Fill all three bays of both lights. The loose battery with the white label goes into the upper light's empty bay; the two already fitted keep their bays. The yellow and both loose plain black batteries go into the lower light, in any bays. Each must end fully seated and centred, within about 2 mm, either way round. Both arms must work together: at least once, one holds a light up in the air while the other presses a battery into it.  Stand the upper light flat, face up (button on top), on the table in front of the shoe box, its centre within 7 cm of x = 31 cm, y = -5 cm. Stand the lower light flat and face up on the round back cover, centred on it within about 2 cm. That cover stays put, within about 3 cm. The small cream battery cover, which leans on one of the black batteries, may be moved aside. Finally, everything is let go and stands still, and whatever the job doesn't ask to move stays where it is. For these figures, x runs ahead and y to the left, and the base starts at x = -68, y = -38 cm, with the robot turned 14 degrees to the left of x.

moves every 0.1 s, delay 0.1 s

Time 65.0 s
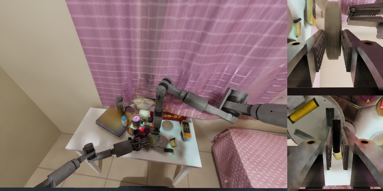C543 R521669347502600498517502598010e588598326 L510677336595500532500400500021e402636257 E500543

hold
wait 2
R497505498501501501500
R494511497502501502500
R495510496
R496506497
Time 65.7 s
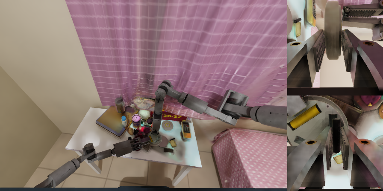C543 R520672346501600499518500598010e588599325 L510677336595500532500400500021e402636257 E500543

R498503499500500500509
R500500500500500500509
R500500500500500500508
hold
hold
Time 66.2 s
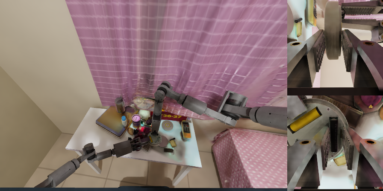C543 R519673346501600500518500598016e588600324 L510677336595501532501400500021e402636257 E500543

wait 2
R500495500
R500490499
R501493500500500500491
R501497501500500500491
R501499500500500500492
hold
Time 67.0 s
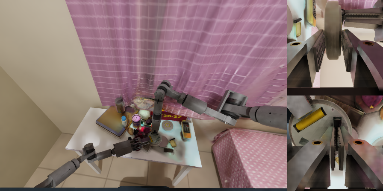C543 R519671345501600500517500599002e588599324 L510677336595500532500400500021e402636257 E500543

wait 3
R501503501
R500506500
R500506500
R500506500
R501505500
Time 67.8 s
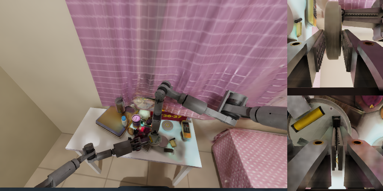C543 R519672346500600499518500598002e588600324 L509677336595501532501400500021e402636257 E500543

R501505500
R500505500
R500505500
R500503500
hold
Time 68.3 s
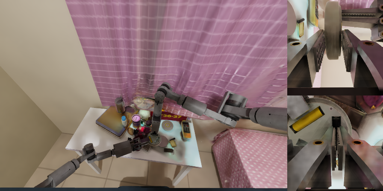C543 R518675345500600499518501598002e588600324 L509678336595502533502400501021e402636257 E500543

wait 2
R502490500
R504479500500502500500
R516480505500508500517
R527486509500513500517 L500502500
R536493511500517500533
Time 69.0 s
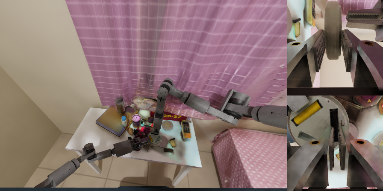C543 R523668346500600499525501597010e592600325 L510676337595500532500400500020e402636257 E500543

R540499511500520500524
R539508510500521500532
R537515509500521500520
R534527507500522499513
R529536507499523499500
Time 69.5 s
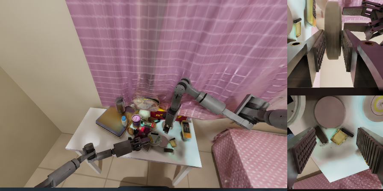C543 R543672352500600499560501580052e607604321 L510677337595500532500400500020e402636257 E500543

R525542504499524500500
R523545503499524500500
R517539502499520500500
R513533501499517500500e498516482
R506522499499511500500e495512487
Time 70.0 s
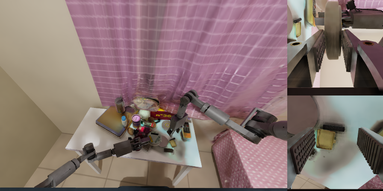C543 R555693355500600498587501549053e612612312 L510677337595500532500400500020e402636257 E500543

R500513499500506500500
R499507500
hold
hold
hold
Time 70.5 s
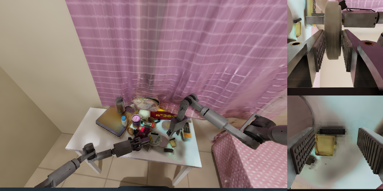C543 R555698355500600498591501542053e610616309 L510677337595500532500400500020e402636257 E500543

R497510501500501500500
R495521502500502501500
R496521500
R499518499
R500511498
R501506498
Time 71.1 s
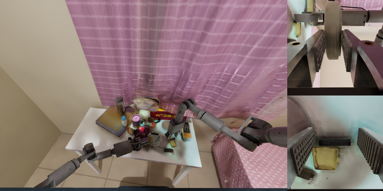C543 R554707356499600498592502539053e608617307 L510677337595500532500400500020e402636257 E500543

R501502498
R501501497
R501500498500500500495
R501500499500500500495
R500500500500500500495
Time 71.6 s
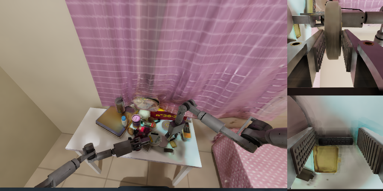C543 R554708355499600498592502540051e608618306 L510677337595500532500400500020e402636257 E500543

R500500500500500500491
R500500500500500500491
R500500501500500500491
R500500500500500500494
R500500499500500500495
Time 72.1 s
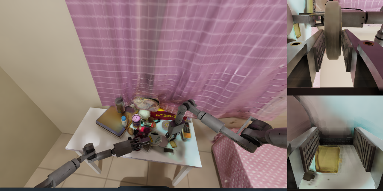C543 R553708355499600498592502540043e608618306 L510677337595500532500400500020e402636257 E500543

R500500500500500500495
R500500500500500500506
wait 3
R499487500
R499475499500499500500
R493461498501494500500
R488451496501491500500
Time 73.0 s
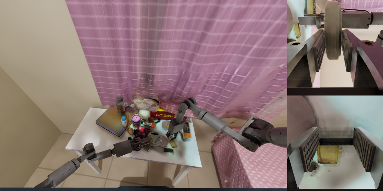C543 R553701354499600498591502542043e609617308 L510677337595500532500400500021e402636257 E500543

R486449495501489500500
R485448495501488500500
R482453494501488500500
R479455493501487500500
R470468488500487500500
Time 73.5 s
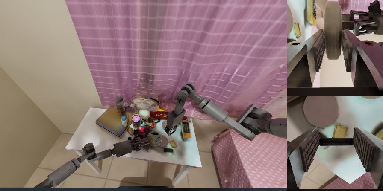C543 R546675350500600498580501559043e606610316 L510677337595500532500400500021e402636257 E500543

R462481484500488501500
R455490479500488501500e463500499
R451497477501487500500e458501496
R467505483500492500500
R486510492
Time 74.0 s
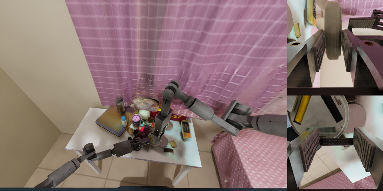C543 R525668340500600499565501576043e592608318 L510677337595500532500400500021e402636257 E500543

R496509497
R497505498
R498502499
hold
hold
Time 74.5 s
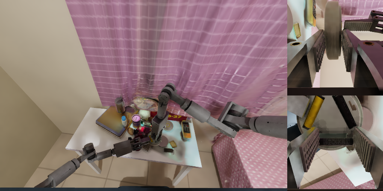C543 R523671339501600498564501576043e589608317 L510677337595500532500400500021e402636257 E500543

hold
R498503499500500500504
R496507497499500499500
R496506497
R497503498
R498502499500500500514
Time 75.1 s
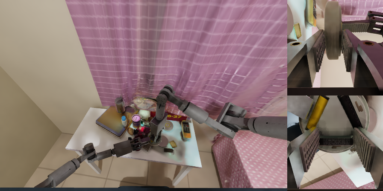C543 R521673338501600497565501576043e587609316 L510677337595501532501400500021e402636257 E500543

R499500499500500500509
R500500499500500500506
hold
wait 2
R500494500
R500489500
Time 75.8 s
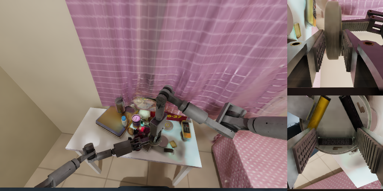C543 R521673338502600497564501577051e587609316 L510677337595500532501400500021e402636257 E500543

R503493498500500500485e505494506
R506498496500500500485e509497504
R506500498500500500487
hold
hold
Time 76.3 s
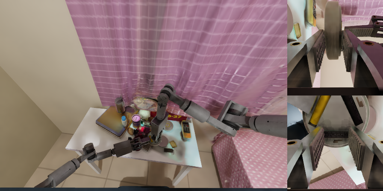C543 R522671337501600498564501577031e589608317 L510677337595500532501400500021e402636257 E500543

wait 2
R500503500
R500506499
R500506499
R500506500
R501505500
R501505500
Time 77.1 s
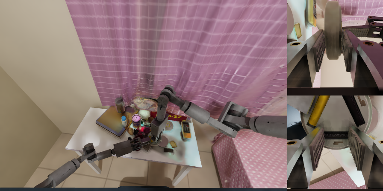C543 R522673336501600497565502576031e589608317 L510677337595501532501400500021e402636257 E500543

R500505500
R500505499
R501503499e502497503
Re502496504
hold
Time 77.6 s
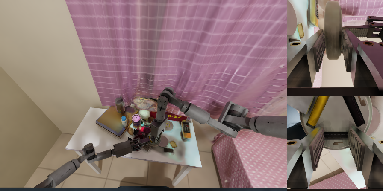C543 R522675336500600498564502577031e589608317 L509678336595502532502400500021e402636257 E500543

hold
hold
R501489500
R500478500
R500470501
R499466501 L499502500e491499505
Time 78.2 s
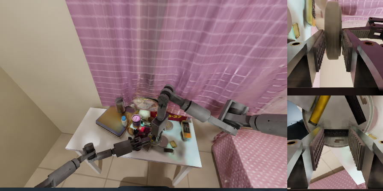C543 R523670336501600497564501577031e589607318 L510676337595500532500400500021e402636257 E500543

R499480501501501500510 L499502500487500496490e487499508
R500495499501503500510 L501502498475501492490
R501501498500503500517 L499501500462500488490
R501502498500502500512 L499501500451500484490
R501502497500503500517 L499501500449500483490
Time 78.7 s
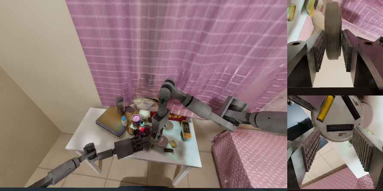C543 R523663336501600498567501574044e589605320 L511676336595499532484413546020e398635260 E500543

R502501497500503500511 L499501500449500483490
R502501498500503500517 L499502499449501483490
R501502498500503501512 L499502499450501483490
R501504497500502501517 L499502500449500484490
R501506497500502500512 L499502500449501484490
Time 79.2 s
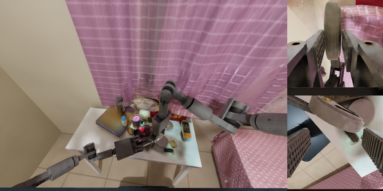C543 R524664334501600498570501571065e589606319 L511676337594499533467500594021e394634265 E500543

R501506498500502500513e504500501 L499502500449501483490
R501506498500502500509e504499501 L499503500449500484490
R502508500500502500506 L499503499449500484490e499500499
R501511500 L498503500449500483490e502501497
R501509499 L496503503458500487490
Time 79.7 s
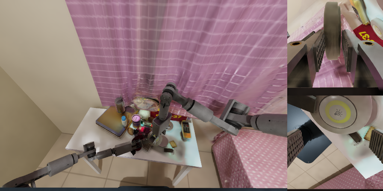C543 R523667333500600498573502568078e591607318 L510676337595500533484587547021e390633269 E500543

R500506499 L499502500466500489490
R500503500 L499502500478500493490e502501496
L499504500487500497490e505502492
L496503503493499499490
hold
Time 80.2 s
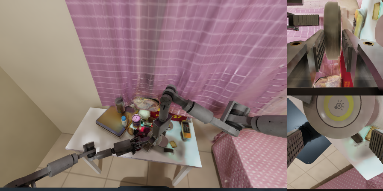C543 R524670333500600498574502568078e592608317 L510676337595500533500600501020e391633268 E500543

L499502501
L499502501
L499502500
hold
hold
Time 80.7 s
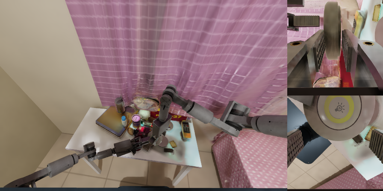C543 R524670333500600498574502568078e592608317 L510676337595500533500600500020e391633268 E500543

hold
hold
R508507497501495500500
R517514493501490500500
R513520495500494499500
R503523500
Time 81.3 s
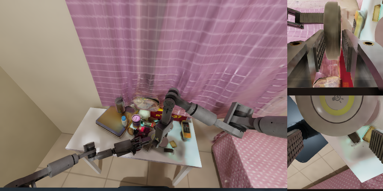C543 R528674332500600499568501573078e595609316 L510676337595500533500600500020e391633268 E500543

R496516503
R494507505
R494502506
R494500505
R496499503
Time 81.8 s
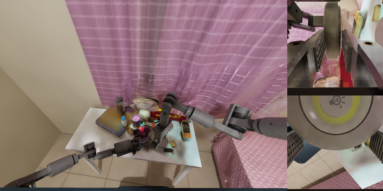C543 R526680334501600498567501574078e595610315 L510676337595500533500600500020e391633268 E500543

R497499502
R498500501500500501491
R499500501500500501491
R500500500500500500489
R500500500500500500491
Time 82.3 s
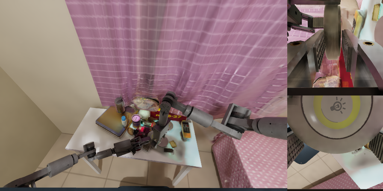C543 R525680334501600498567501574077e594610315 L510677337594500533500600499020e391633268 E500543

R500500500500500500491
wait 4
L499500500500500500527
L500500500500500500527
L500500500500500500524
L500500500500500500508
